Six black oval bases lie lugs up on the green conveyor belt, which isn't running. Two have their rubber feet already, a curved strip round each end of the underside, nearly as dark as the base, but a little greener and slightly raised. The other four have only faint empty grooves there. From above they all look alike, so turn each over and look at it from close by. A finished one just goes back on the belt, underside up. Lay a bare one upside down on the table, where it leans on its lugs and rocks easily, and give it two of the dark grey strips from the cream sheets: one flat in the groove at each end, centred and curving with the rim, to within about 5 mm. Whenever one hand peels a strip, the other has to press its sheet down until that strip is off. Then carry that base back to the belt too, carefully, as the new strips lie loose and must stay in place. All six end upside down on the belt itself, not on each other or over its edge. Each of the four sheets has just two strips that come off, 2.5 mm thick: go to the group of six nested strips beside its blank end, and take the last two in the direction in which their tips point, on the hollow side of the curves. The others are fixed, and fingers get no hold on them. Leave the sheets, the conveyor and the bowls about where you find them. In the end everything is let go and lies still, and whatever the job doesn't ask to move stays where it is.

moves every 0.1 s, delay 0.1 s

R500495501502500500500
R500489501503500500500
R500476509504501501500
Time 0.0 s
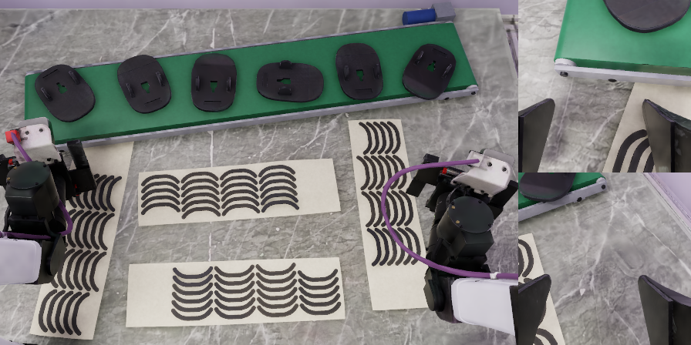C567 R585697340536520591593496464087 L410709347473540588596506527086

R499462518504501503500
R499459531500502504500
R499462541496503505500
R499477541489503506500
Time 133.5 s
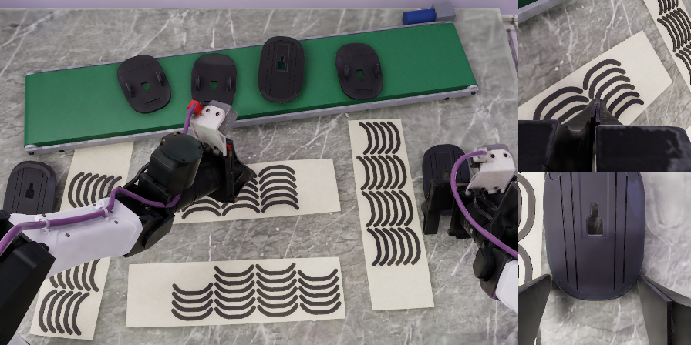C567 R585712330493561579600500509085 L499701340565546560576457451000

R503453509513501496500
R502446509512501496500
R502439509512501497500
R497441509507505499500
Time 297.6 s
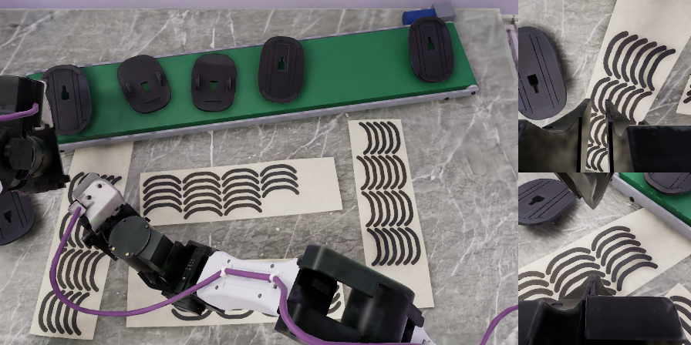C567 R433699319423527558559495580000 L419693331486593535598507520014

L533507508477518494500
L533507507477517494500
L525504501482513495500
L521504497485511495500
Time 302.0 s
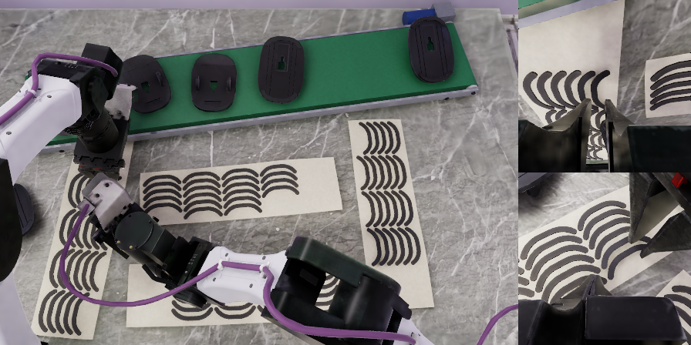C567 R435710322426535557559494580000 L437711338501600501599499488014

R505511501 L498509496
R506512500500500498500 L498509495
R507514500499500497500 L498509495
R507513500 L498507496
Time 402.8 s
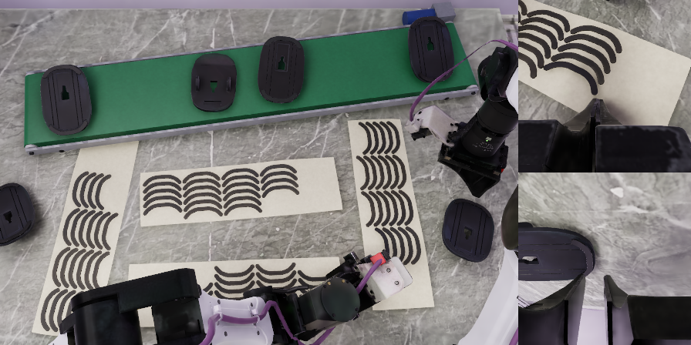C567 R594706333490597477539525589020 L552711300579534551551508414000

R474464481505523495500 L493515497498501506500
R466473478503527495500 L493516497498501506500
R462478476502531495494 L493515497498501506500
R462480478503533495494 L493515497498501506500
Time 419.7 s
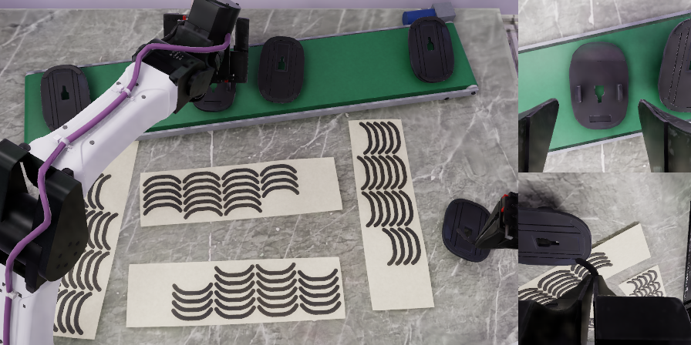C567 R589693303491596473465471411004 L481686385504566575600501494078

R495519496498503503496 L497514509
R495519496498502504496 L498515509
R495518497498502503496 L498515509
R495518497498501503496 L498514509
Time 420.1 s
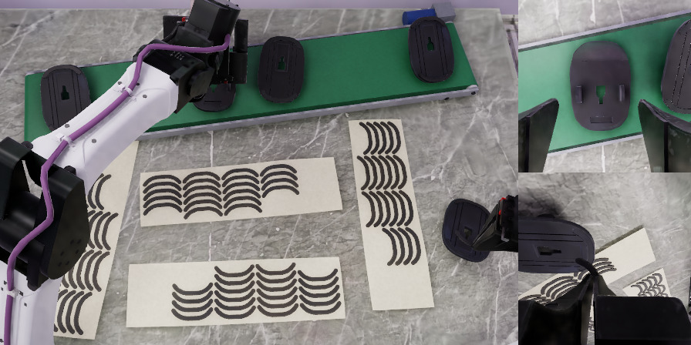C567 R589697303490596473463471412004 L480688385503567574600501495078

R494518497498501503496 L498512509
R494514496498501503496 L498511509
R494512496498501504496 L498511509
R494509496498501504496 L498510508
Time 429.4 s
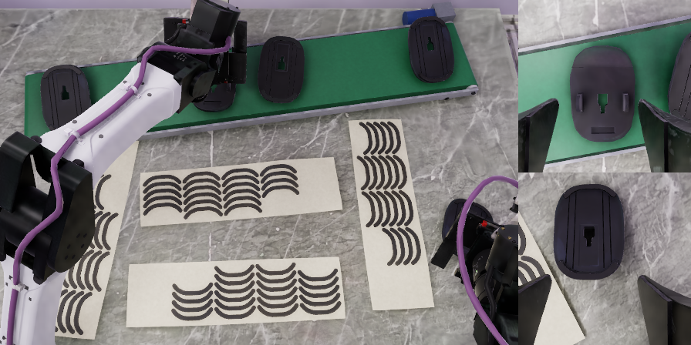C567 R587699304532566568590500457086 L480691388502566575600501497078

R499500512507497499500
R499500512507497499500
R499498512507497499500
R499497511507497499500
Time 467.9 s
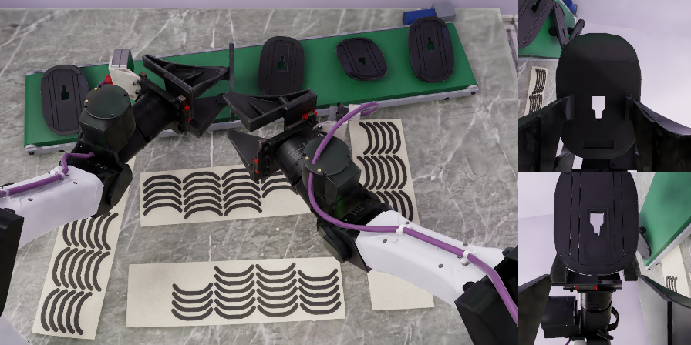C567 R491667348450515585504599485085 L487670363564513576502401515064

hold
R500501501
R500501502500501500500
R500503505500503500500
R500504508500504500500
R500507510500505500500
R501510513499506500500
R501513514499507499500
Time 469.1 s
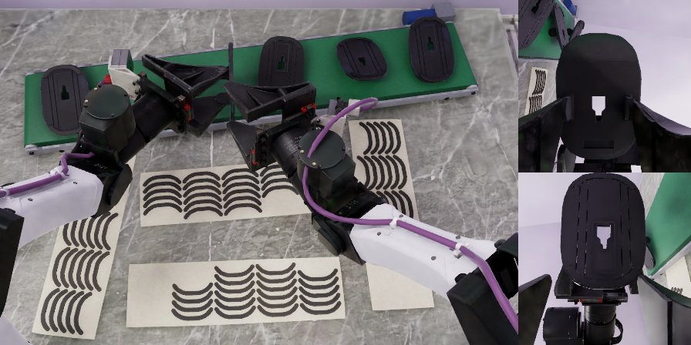C567 R491666352454513588503599486085 L487670363564513576502401515064

R502511513498506500500
R503511512498507500500 L502501498
R504511511498507500500 L503501497
R505511510498507500500 L504501496
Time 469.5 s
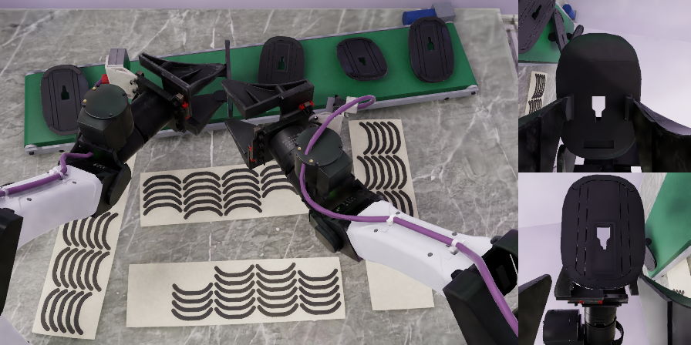C567 R491665353454513588503599487085 L486670364562512577502401515064

R505511510498506500500 L504501496
R505511510498506500500 L504501496
R505511510498506500500 L504501496
R504510508498505500500 L504501496
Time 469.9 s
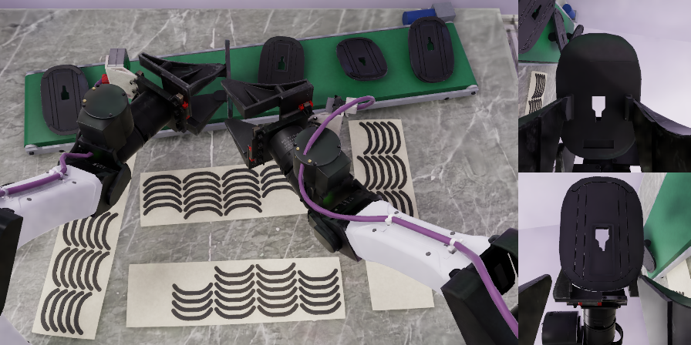C567 R491666354456514589503599486085 L486670364563512577502401515064

R503505504 L501501499
L497501503
R499499498 L495501505500497500490
R497500497 L496501505500497500490
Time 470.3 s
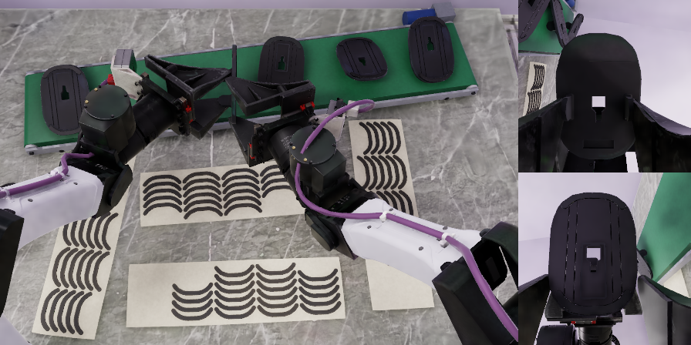C567 R492668356460515590502599485085 L488670362566512574502401515064

R498500497 L496501505500497500490
R498500498 L496501504500497500490
R499501498 L496501504
R498501498 L497501503
R498501498 L497501503
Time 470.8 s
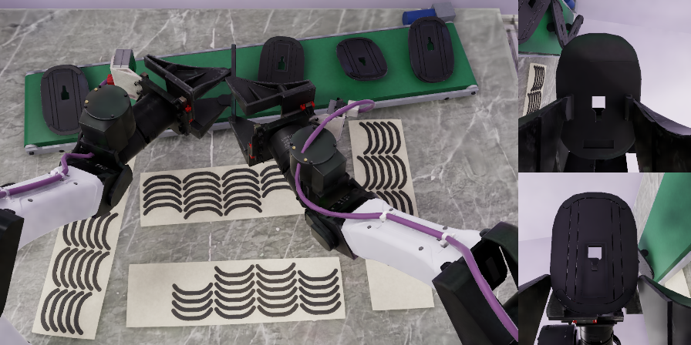C567 R492668356460515590502599485085 L487670362566512575502401515064

R499501498 L498501502
hold
hold
hold
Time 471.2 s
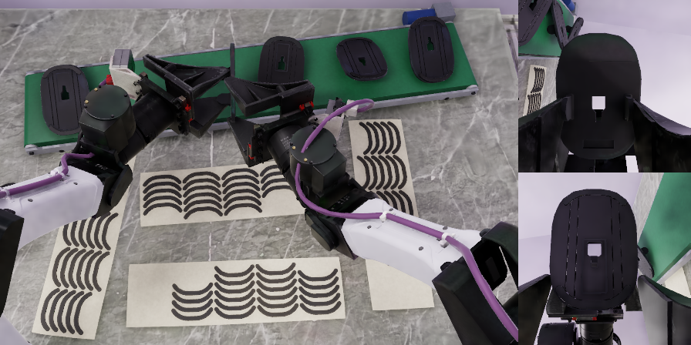C567 R491668355459515590502599485085 L487670363565512575502401515064

hold
hold
R501501500500500499480
R502501500500501499480
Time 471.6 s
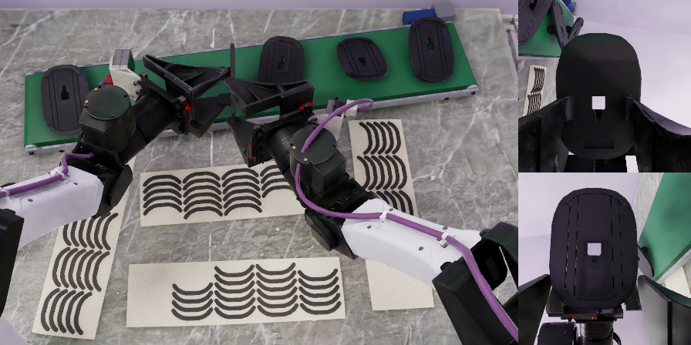C567 R491668355458515590502599485083 L487670363565512575502401515064

R502501500500500499485
R502501499500500499487
R502501500500500499487 L501501500500500501523
R502501499500500499487 L501501500500500500523
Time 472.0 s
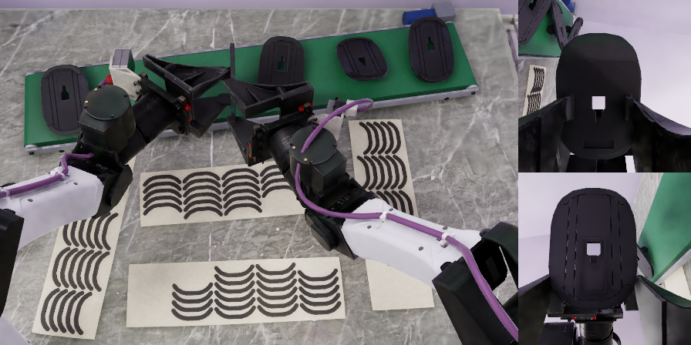C567 R491668355458515590502599485079 L487669363565512575501401515065

R502501499 L500501500500500500520
R502500499 L500502500
R502500499 L496503499
R502500499 L494504498
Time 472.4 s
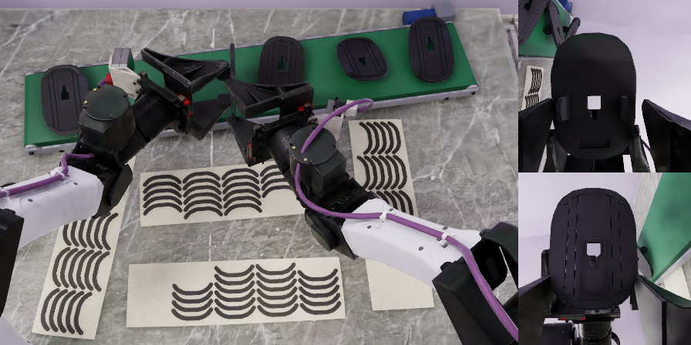C567 R491668355458515590502599484079 L487669363565511575501401513086

R503499499 L485503494
R504499500 L477500492
R507498501 L469496485499500504500
R510496502501500500490 L467489480500501507500
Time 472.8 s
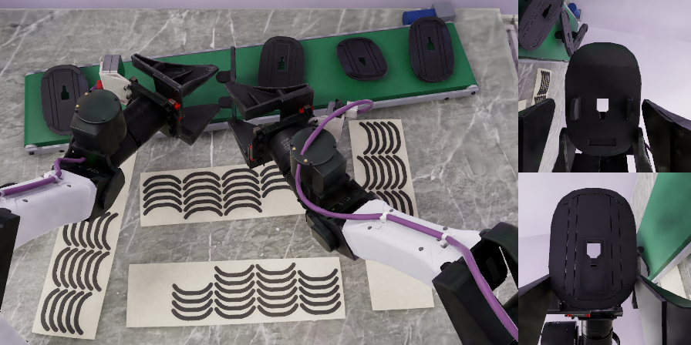C567 R492670355458516589504599484079 L481672363562514577501401517086

R510496503502498496490 L466489474499501514500
R508496505503497493490 L466497470497501520500
R504496504502496493490 L477508475495501519500
R499497505502495489490 L476519473492501522500
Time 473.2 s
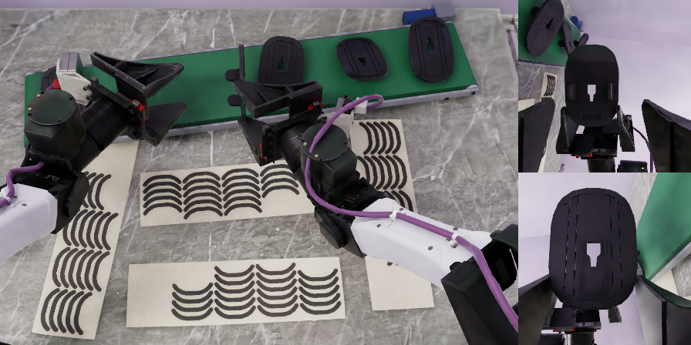C567 R496670356459517589508598484079 L469665358557516580509401514086

R494496508503493485490 L474527472489500524500
R493491509504493487490 L476527474489500521500
R491488512505492485490 L470522473490498523500
R491493513505491482490 L468524471490498525500
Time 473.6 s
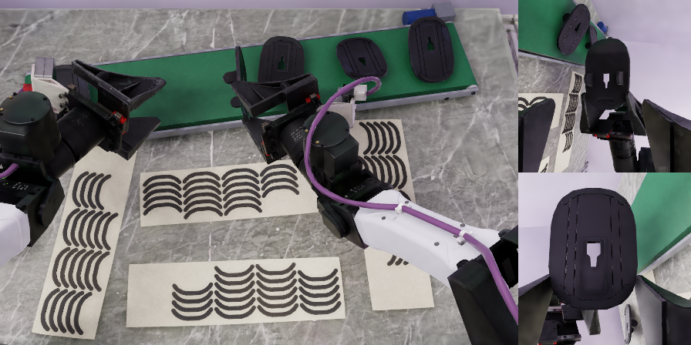C567 R495671357456523587521597485079 L461666352552529581525405518086

R491496511504492484490 L472524475490498522500
R491500513504492482490 L468522474491498523500
R491508513502491480490 L466522473491497524500
R491510513501493482490 L470519476492498521500
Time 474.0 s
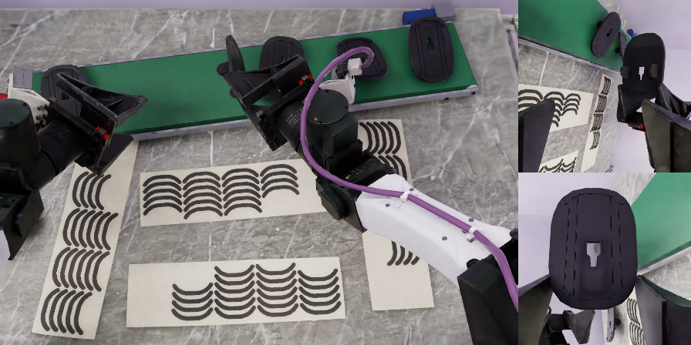C567 R494668360453526585537593492079 L452670346542542580542412524086

R491512514501492480490 L467516474492497523500
R491513513502492478490 L465517472492497525500
R492512512501493481490 L471515476492498521500
R493512513502492480490 L467513475492498523500
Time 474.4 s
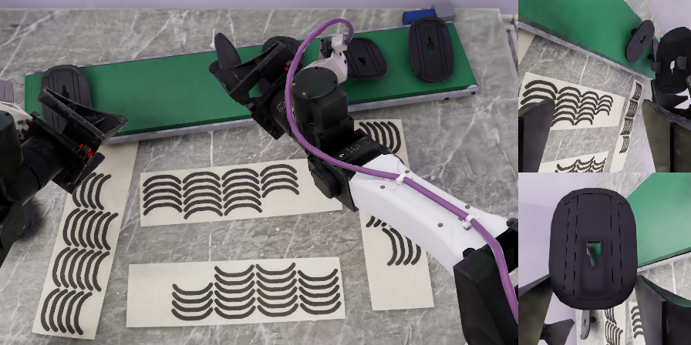C567 R491670363452533581553585497079 L443673340530552580556423529086

R492513513502491478490 L465514474492498524500
R493511513501493482490 L470512478493498520500
R493512513502492480490 L467509476493498522500
R493513513502491478490 L465511473492497524500
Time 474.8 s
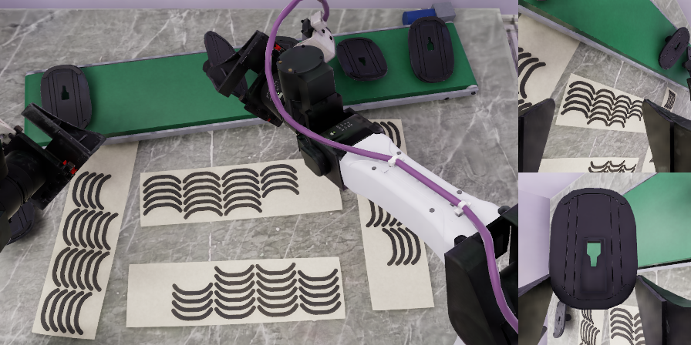C567 R490671366452540578567574503079 L434676335516559579568435535086

R493512511501493482490 L471511477493498520500
R492512512501492480490 L467512475492497521500
R492515511501491477490 L464515473491497523500
R493512511501493482490 L471517476491498519500
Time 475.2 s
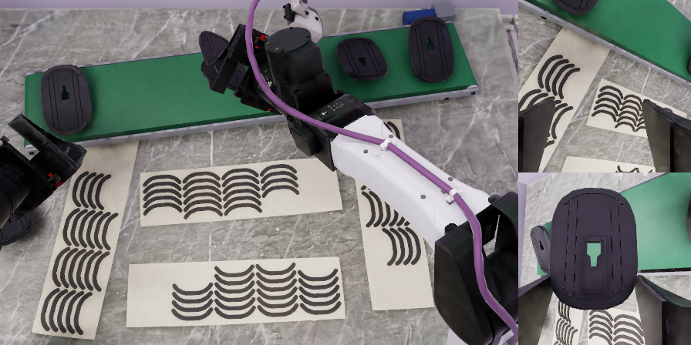C567 R489673369454547575579561510079 L425676330502562579577448538086

R493514511502493479490 L469519473490498520500
R494517509502493477490 L466521471490497522500
R490516513503491473490 L461523467489496524500
R489517513503490471490 L458523466489495526500
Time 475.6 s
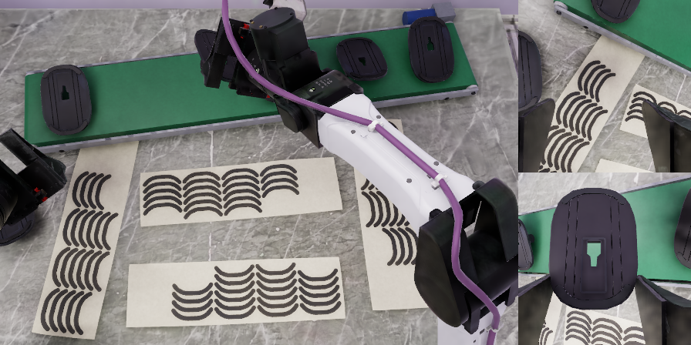C567 R488674373458554573587545518079 L416679325488563576583464543086

R490520511503489470490 L461523468489496525500
R493522510502490469490 L464525471489497523500
R496528508502491471490 L470527476490498520500
R497531507501492473490 L475526481492498517500
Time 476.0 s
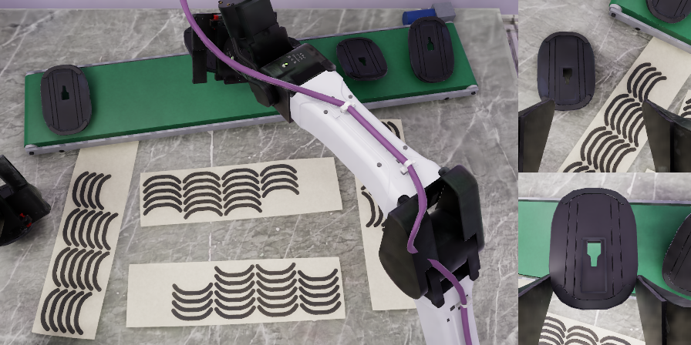C567 R484676378463561571593522529079 L405686317471564572586484549086

R499538503500494477490 L483525489495499512500
R499539502500496482490 L488523494497500508500
R499531500500498488490 L492515498498500506500
R498526500501499493490 L494511499499500504500
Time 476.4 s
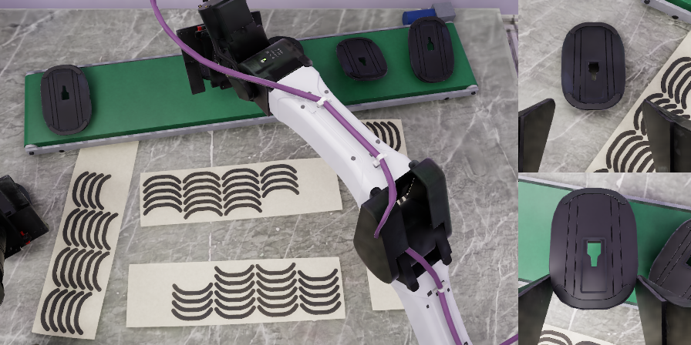C567 R484685380471567568593504536079 L401694314464564568586494551086

R497524500501500495490 L496507500499501504500
R497527500501501496490 L497510499498501503500
R495521501 L498510498497501503500
R494516502 L498508498497500502500
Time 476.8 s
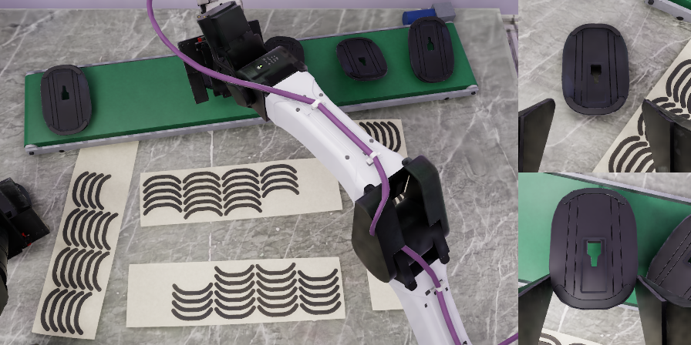C567 R485691379473569567593500537079 L400696314463562569586495551086

R493514502 L497509497497500502500
R493515502 L497510496497500502500
R493516502 L498511496497500502500
R493514501 L499509496497501502500
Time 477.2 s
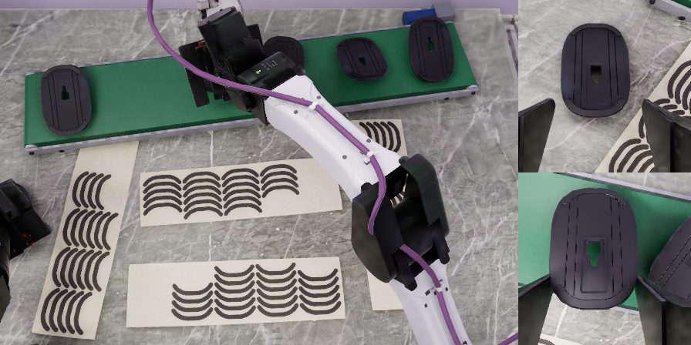C567 R485693380473569567593500537079 L400697314463562569586495551086

R494514501 L498507497497501502500
R494514500 L498507497497500502500
R494513500 L498507497496501502500
R494512500 L499507496496501502500
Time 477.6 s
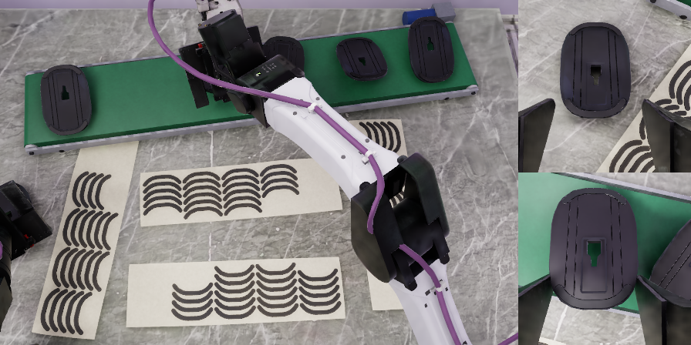C567 R485694380473568568593500537079 L400698315463561570586495551086

R494510500 L498506496496500502500
R494510500 L499506496496501502500
R495510500 L498506495496500502500
R497510500 L498506495496500502500
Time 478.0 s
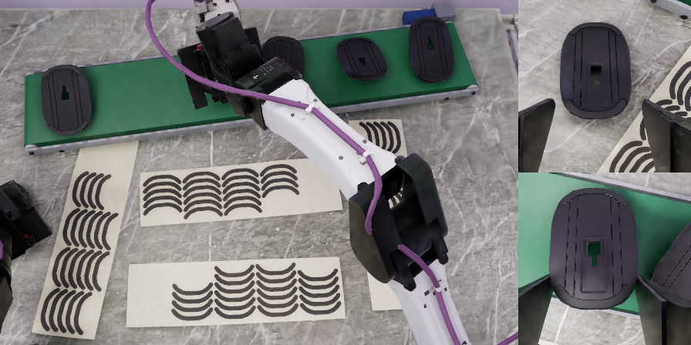C567 R484695380473568568593500537079 L400699315463561570586495551086

R500507500 L498505495496500501500
R502502501 L499504496497500501500
R502498501 L500503497
R501498501 L500502498
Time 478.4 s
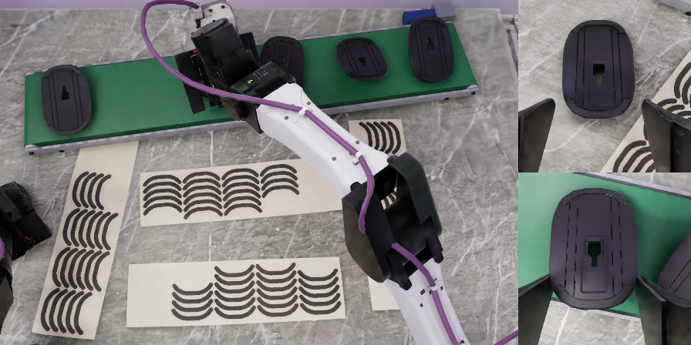C567 R483698380474568568593498537079 L399699314462562569586497551086

R501498501 L500502498
L501502498
R501498500
hold
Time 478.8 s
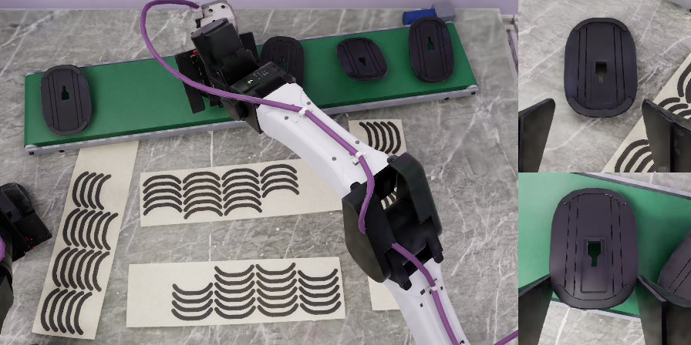C567 R483698380474568568593498537079 L399700314461563568586498551086

hold
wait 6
R500501500 L501500502
R500504499499499500490 L501502502500501499500
R500508499498499500490 L501506503499501499500
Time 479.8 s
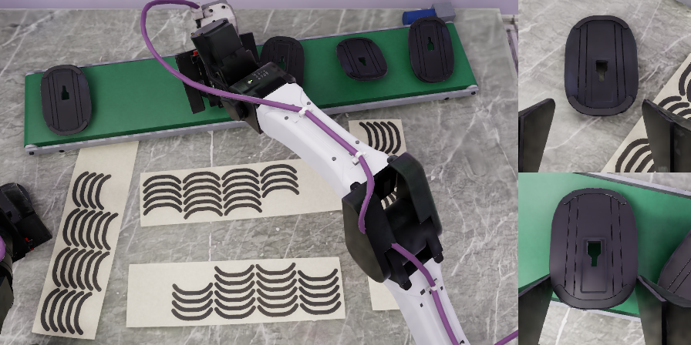C567 R483698380475568568593498537079 L399700313462563567586498551086

R499512499498499499490 L501509504497501498500
R499513499 L501513505496501498500
R498516498497499499490 L501513505496501498500
R499515499497499499508 L501508506
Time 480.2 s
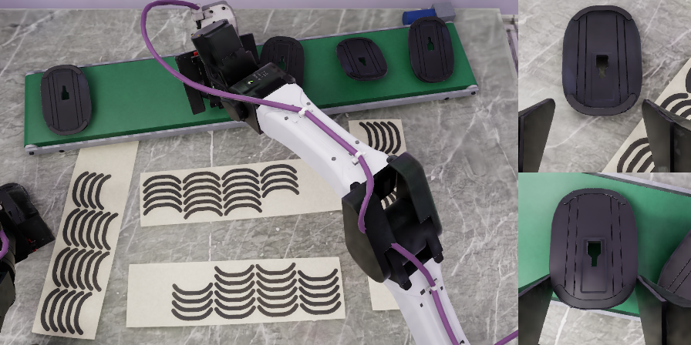C567 R483698379475569568593498537079 L399704313462567563586501551086

R498514499 L501505506500501499500
R498512499498499499514 L501502506
R498511499498499499507 L501501505
R498511499498499499506 L501500504
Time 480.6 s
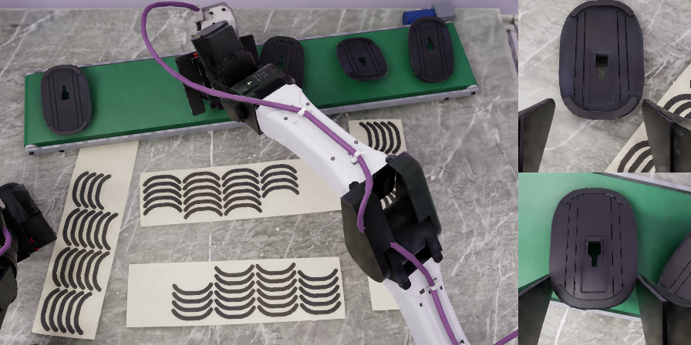C567 R483699379475569568593498536083 L399706313462569562586501551086

R499511499 L501500504
R498507499 L501500504
R498500500500499501500 L501500504
R498485501502499502500 L501501503
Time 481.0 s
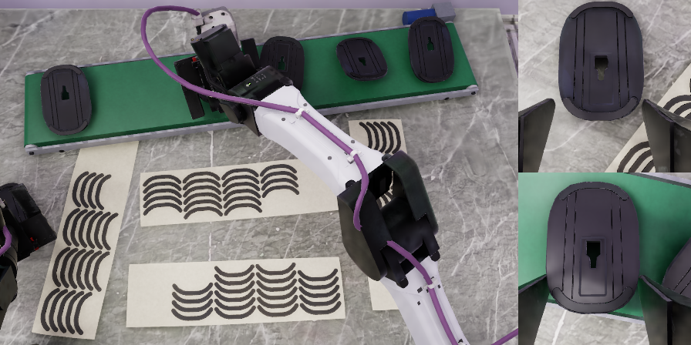C567 R484702379476571567593498537085 L399706314462569562586501551086

R498473501504499504500 L501501502
R497459501506499505500
R497445501508499507500
R499431500510500508500
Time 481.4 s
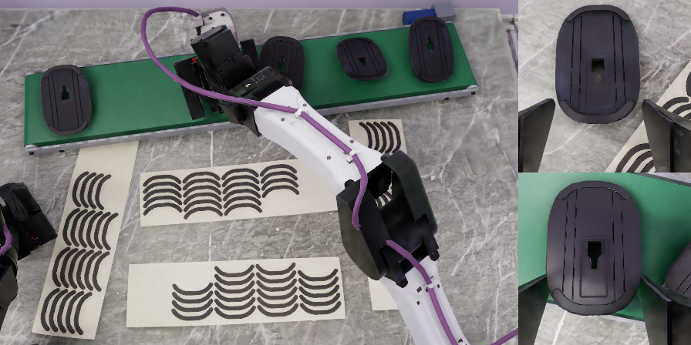C567 R483702379475570567593498537085 L400706315463568563587500550086

R500419499511500509500
R501425498510500508500
R509432493508500506500
R516439488505499504500
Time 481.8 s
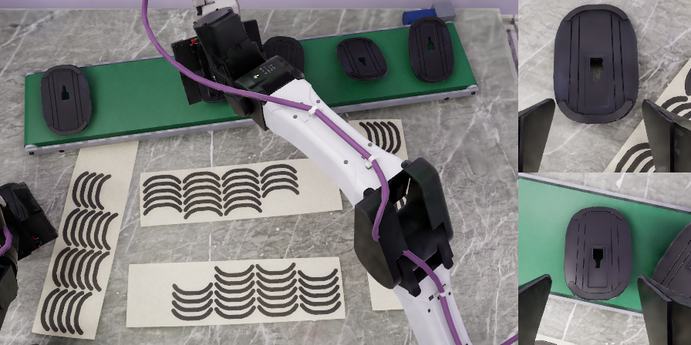C567 R483687380471563572593501537085 L400706315464568564587500550086

R519446485504499503500
R529454479501499501500
R537462475499499499500
R543469472497499497500
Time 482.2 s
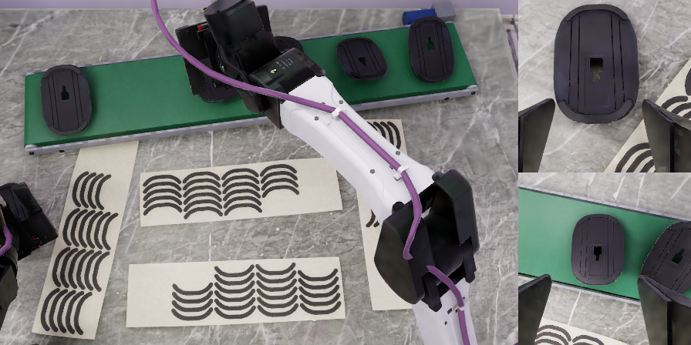C567 R486675376469560574593502537085 L400706315464568564587500549086

R533476478498499497500
R533482476498498497500
R535489473498497497500
R541494469496497496500
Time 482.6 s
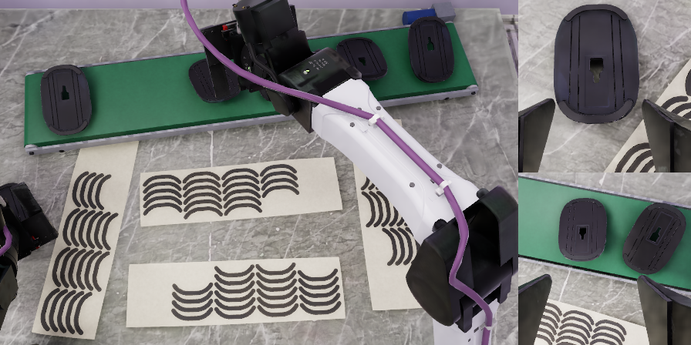C567 R496670370471563572593502536085 L400706315464568564587500549086

R535488476498498497500
R529485481
R524490481500497498500
R523497480499497497500
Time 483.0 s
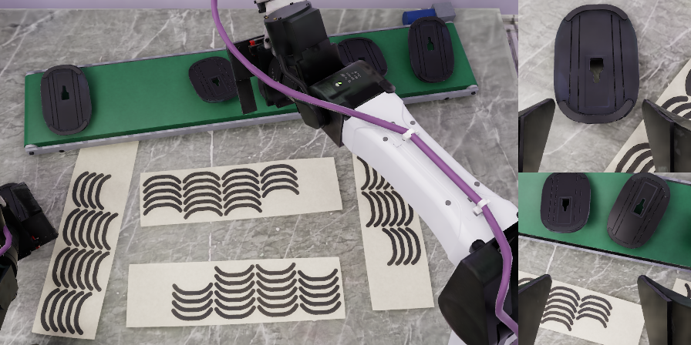C567 R505670363472566569593501536085 L400706315464568564587500549086

R520496485500497498500
R518494487
R515492489
R511489492502498500500
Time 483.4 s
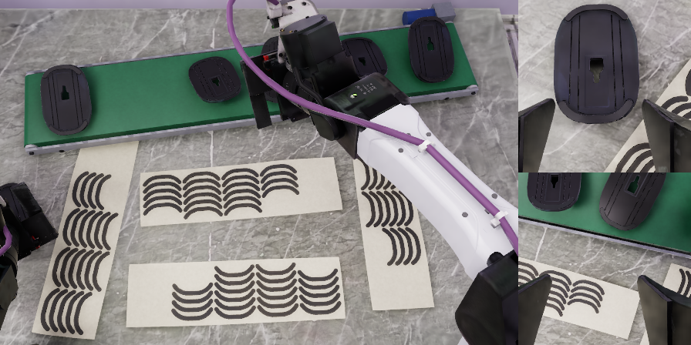C567 R510673359473569567593500537085 L400706315464568564587500549086

R509489494502498500500
R509490494
R511492492
R512493492
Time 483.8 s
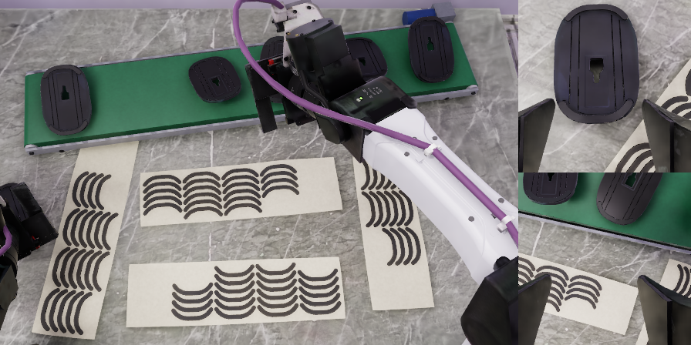C567 R512674358473570566593500537085 L400706315464568564587500549086

R509490494503498500500
R506488497503498500500
R504487498503498501500
R504488498503498501500
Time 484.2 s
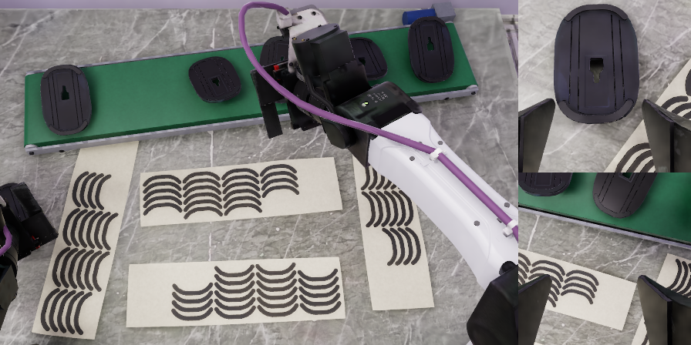C567 R514675356474571566593500538085 L400706315464568564587500549086

R504488498503499501500
R504488498503499501500
R503489498503499501500
R502492498
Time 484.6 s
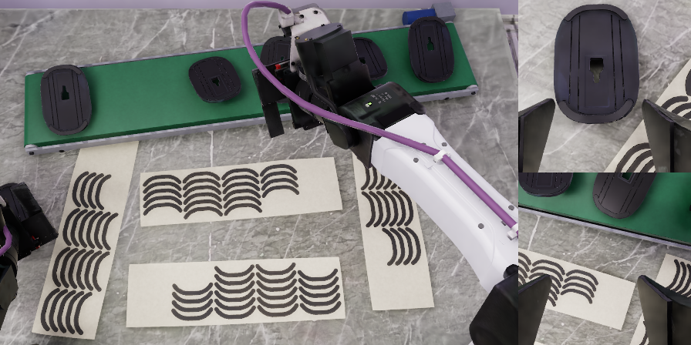C567 R514673356473570566592500538085 L400706315464568564587500549086

R501498499
R500502500
R500504500
R500503500
